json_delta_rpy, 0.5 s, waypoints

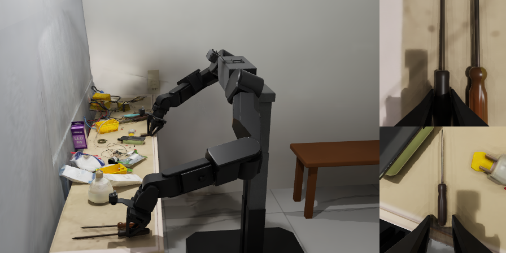R 474 -261 14, 40 15 -90, 36 -93 0, 29. L 554 601 18, 44 0 -90, -1 -100 -1, 23. Base. Camera 484 1768 787, -9 -93 -34, -99 10 0

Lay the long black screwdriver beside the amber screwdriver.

{"right": {"position": {"x": -0.3, "y": 2.5, "z": -0.7}, "rotation": {"roll": 0.2, "pitch": 0.2, "yaw": 0.5}, "grip": 0.00}, "left": {"position": {"x": -3.2, "y": 1.9, "z": -4.0}, "rotation": {"roll": 0.2, "pitch": 0.4, "yaw": 0.8}, "grip": 0.38}}
